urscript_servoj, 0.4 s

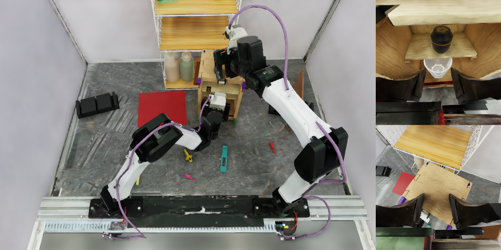R joints 24 94 92 -26 3 0, 440 -102 289, 82 35 -45, 39 -92 0, 70. L joints -54 133 72 52 -42 -5, 426 -87 61, 98 -19 -11, -20 -98 0, 67. Camera -189 12 955, 50 2 -87, 0 -100 -3
servoj([0.4224, 1.6480, 1.6048, -0.4452, 0.0514, 0.0015]) # right
rq_move(43) # right
servoj([-0.9403, 2.3186, 1.2526, 0.9127, -0.7307, -0.0918]) # left
rq_move(51) # left

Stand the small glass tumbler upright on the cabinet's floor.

servoj([0.4222, 1.6525, 1.5933, -0.4650, 0.0448, -0.0040]) # right
rq_move(40) # right
servoj([-0.9370, 2.3328, 1.2814, 0.8981, -0.7266, -0.0904]) # left
rq_move(204) # left
